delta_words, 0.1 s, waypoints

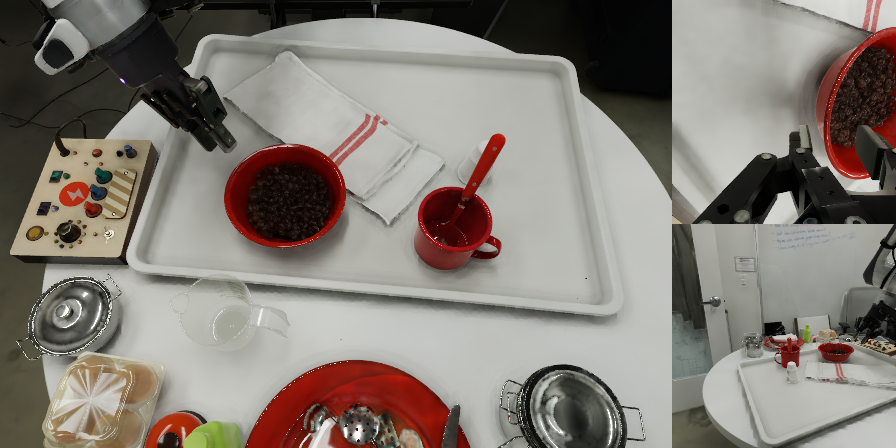R -158 458 355, 45 86 -25, 75 -51 -42, 35. Camera 557, 0 89 45, 100 0 0

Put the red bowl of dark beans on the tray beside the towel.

R left 1 down 2 near 2 tipaway 0
